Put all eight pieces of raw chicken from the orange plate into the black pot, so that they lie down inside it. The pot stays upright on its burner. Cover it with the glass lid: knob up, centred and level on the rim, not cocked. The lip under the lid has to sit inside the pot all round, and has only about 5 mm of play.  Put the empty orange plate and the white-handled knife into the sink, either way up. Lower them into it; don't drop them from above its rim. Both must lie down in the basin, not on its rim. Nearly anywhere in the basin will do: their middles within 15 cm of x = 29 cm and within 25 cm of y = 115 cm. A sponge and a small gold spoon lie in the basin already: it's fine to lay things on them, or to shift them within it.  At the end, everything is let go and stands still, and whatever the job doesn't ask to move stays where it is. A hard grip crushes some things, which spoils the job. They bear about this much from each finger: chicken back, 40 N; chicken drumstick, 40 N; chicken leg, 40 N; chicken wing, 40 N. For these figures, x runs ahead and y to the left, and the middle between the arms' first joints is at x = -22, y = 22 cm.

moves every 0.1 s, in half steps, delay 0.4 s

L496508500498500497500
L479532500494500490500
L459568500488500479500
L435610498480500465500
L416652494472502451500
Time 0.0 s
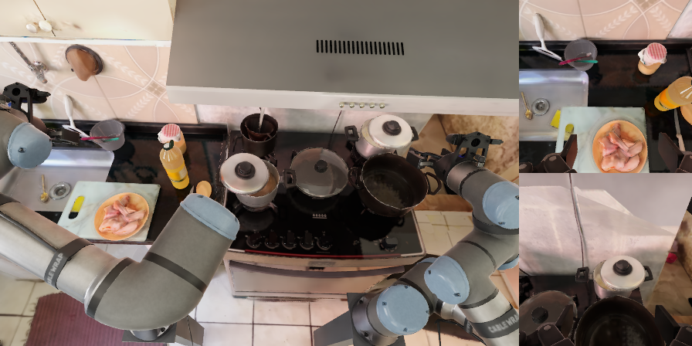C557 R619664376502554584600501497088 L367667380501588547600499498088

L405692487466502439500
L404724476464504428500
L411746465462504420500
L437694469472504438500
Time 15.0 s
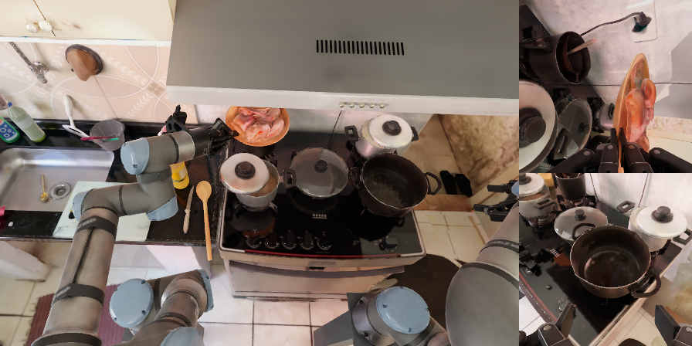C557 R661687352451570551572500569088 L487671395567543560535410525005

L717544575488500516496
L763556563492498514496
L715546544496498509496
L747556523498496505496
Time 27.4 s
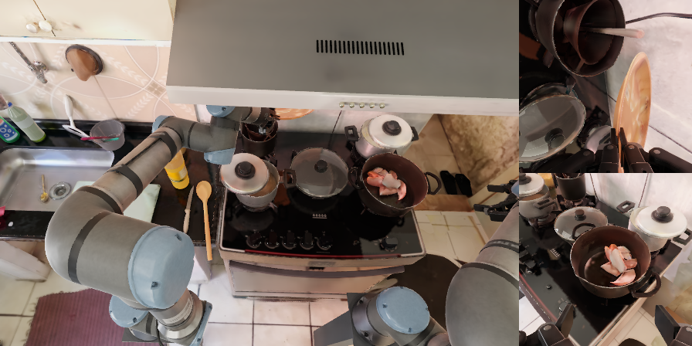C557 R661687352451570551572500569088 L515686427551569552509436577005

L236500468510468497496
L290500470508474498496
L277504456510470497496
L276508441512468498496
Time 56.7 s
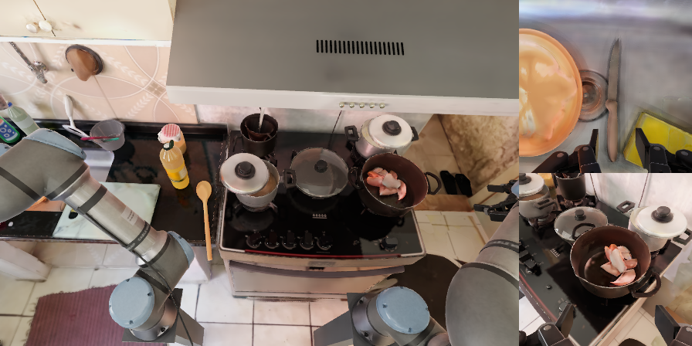C557 R661687352451570551572500569088 L292778406499599517600500507046

L500448496500500500507
L500448496500500500507
L498446497501500502507
L499458498
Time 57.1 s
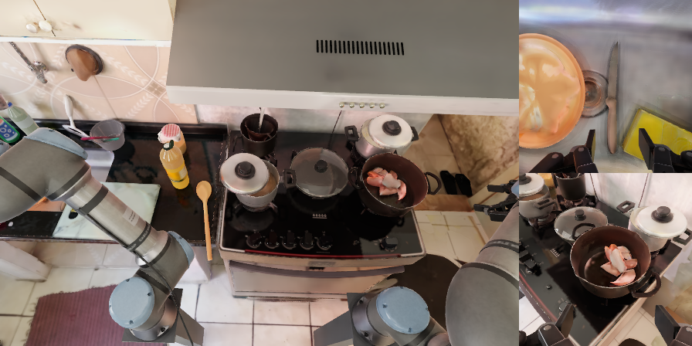C557 R661687352451570551572500569088 L292772405499599517600500507053

L499470498
L498480501
L498488501
L498492501
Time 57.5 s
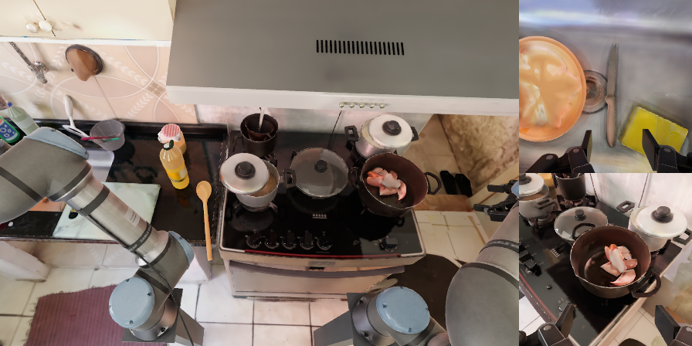C557 R661687352451570551572500569088 L293767404499599517600500507060

L498492501
L498494501
L498494501
hold
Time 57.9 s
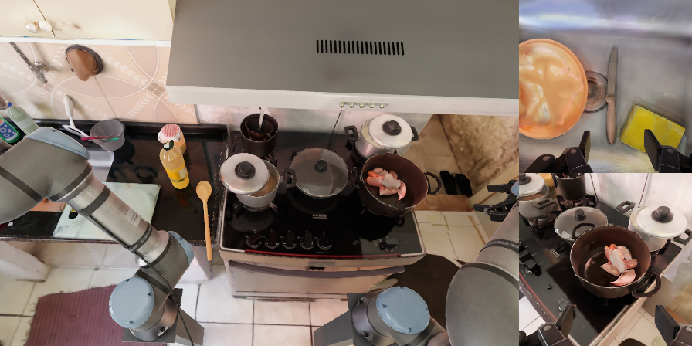C557 R661687352451570551572500569088 L292764404499599517600500507062

hold
hold
hold
hold
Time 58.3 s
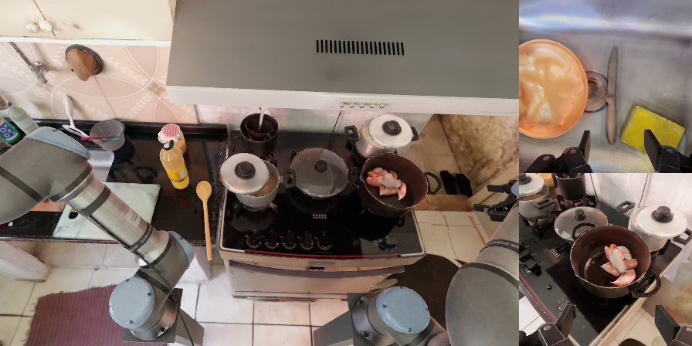C557 R661687352451570551572500569088 L292763404499598517600500507062

hold
R495504507496496498500
R485516527492486493500
R471534558482472485500
R454552593476458474500
R435566624471446466500
R416574648469438458500
R403574661471434452500
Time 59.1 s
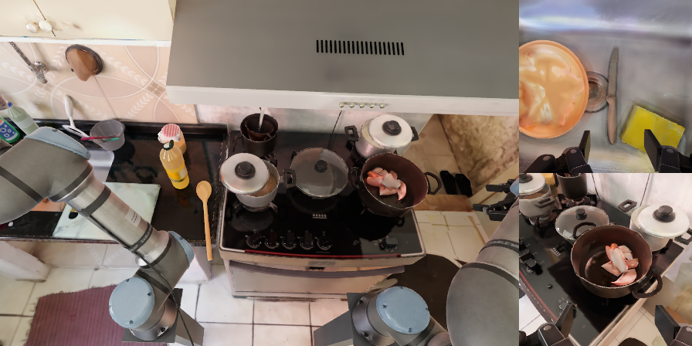C557 R660687353450572549571500571088 L292763405498598517600500507062

R395568660477436451500
R398556645483444454500
R415540614488456463500
R440526577493470476500
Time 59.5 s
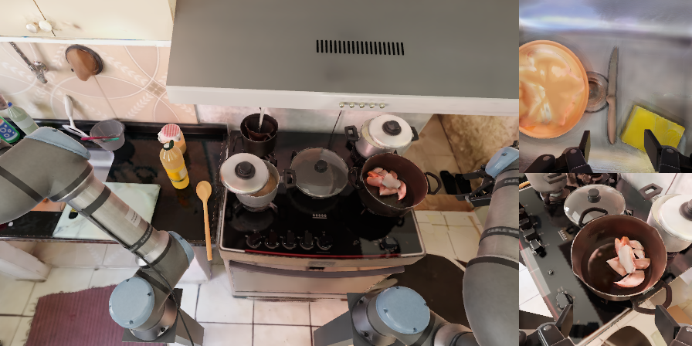C557 R653695366452582530554501584088 L292763405498598517600500507062

R464514546497482486500
R482506524498492492500
R492502514
R497500506
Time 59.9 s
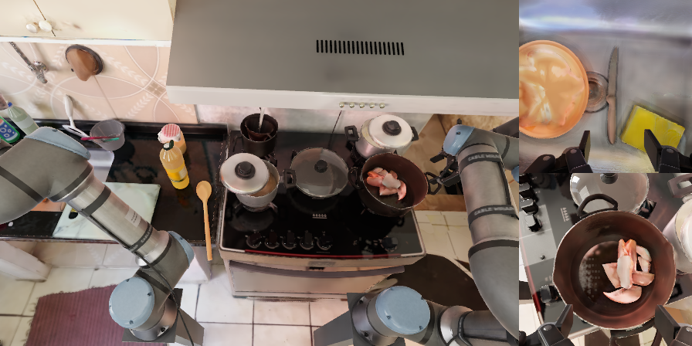C557 R642702383463592512533501594088 L292763405498598517600500507062

R498500505
hold
hold
hold
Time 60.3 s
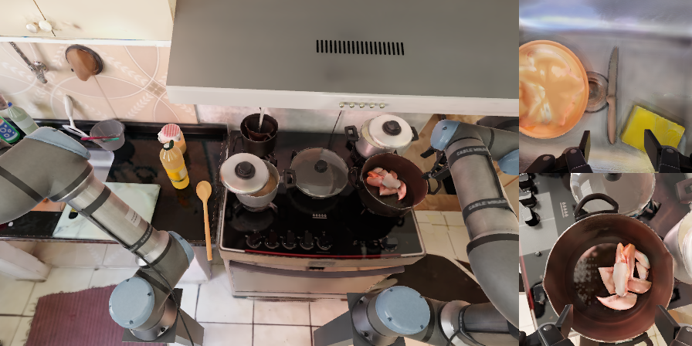C557 R638703387467594509528501596088 L292763405498598517600500507062

hold
hold
hold
R498508504500498500460
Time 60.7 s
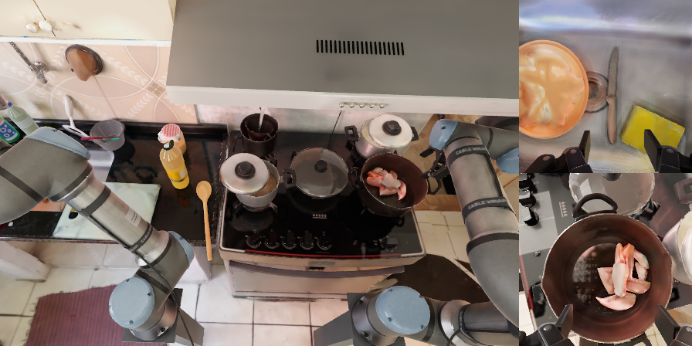C557 R638703388467594509528501596088 L292763405498598517600500507062

R494516510502498499460
R490526519501496497460
R488534523
R484538525498496497460
R484538525498496497460
R484538525498496497460
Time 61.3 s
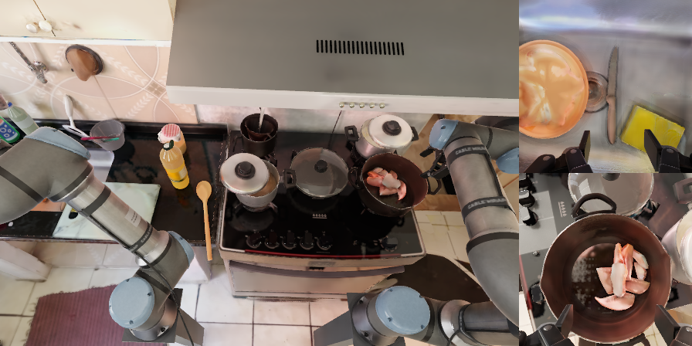C557 R638704388467594509528500596080 L292763405498598517600500507062

R485538527498496497460
R485538527498496497466
R484540528498496497481
R484540528498496497492
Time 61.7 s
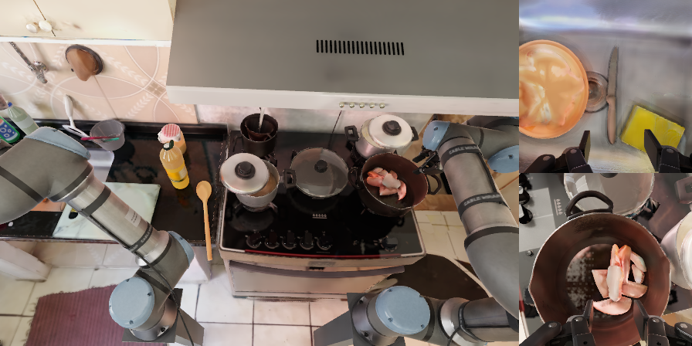C557 R636708391469595509526500597041 L292763405498598517600500507062

R484540528498496497493
R484540528500496496500
R484540528500496496500
R485538527500496496500
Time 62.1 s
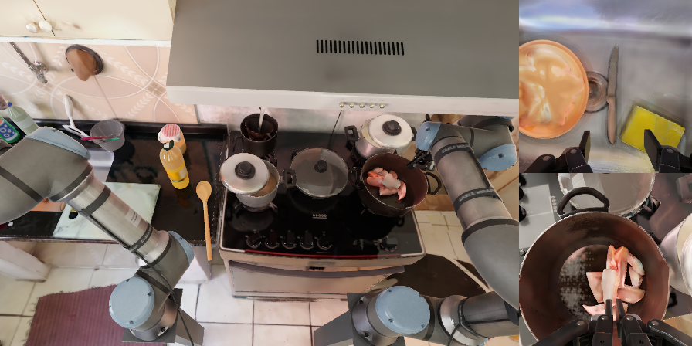C557 R635712395470595508525500597004 L292763405498598517600500507062

R485538527498496497500
R484538525498496497500
R484540525498496497500
R484540525498496497500
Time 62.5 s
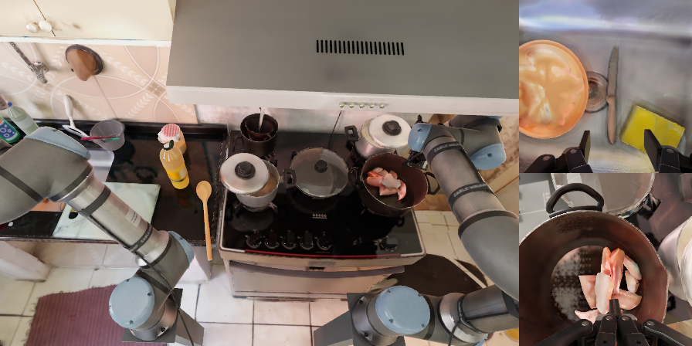C557 R633716398471596507523500597000 L292763405498598517600500507062

R484540525498496497500
R485542522
R488544519498496497500
R490546515
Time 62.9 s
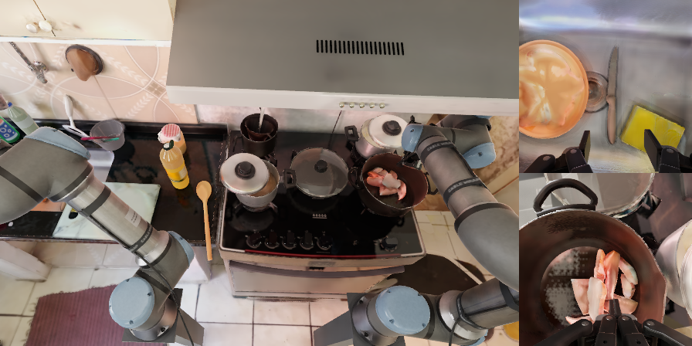C557 R631721402473596506521500598000 L292763405498598517600500507062

R493548511
R494550506
R495550503
R495544491
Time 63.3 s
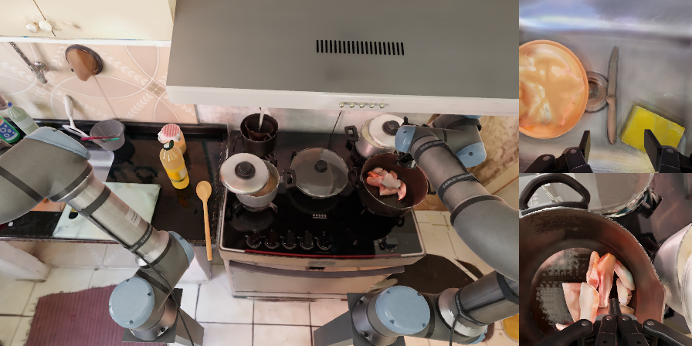C557 R630725405474596506520500598000 L292763405498598517600500507062

R495536482
R496524472
R495516466
R494506462
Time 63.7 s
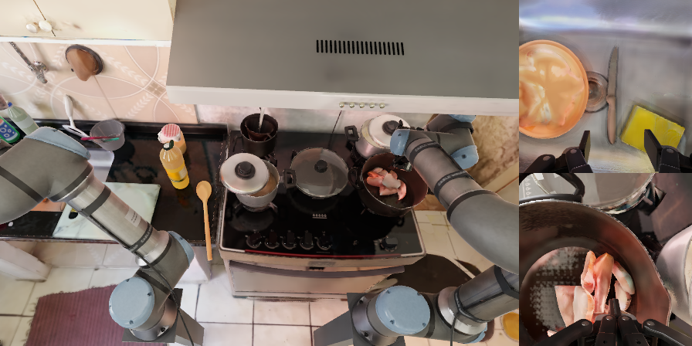C557 R629731406474597505519500598000 L292763405498598517600500507062

R495502459
R495500459
R497500458
R497500458
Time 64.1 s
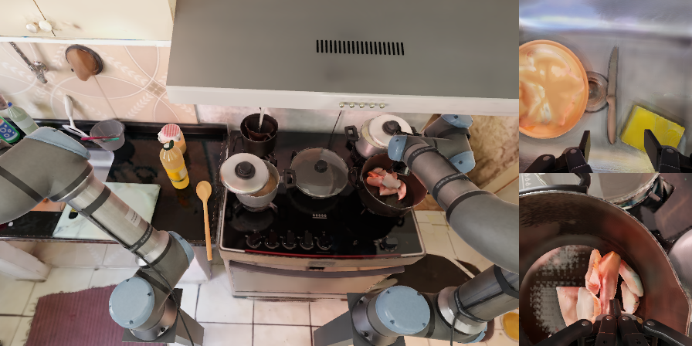C557 R628734403474597505519500598000 L292763405498598517600500507062

R497500458
R497500458
R497498458
R497490463500500500514
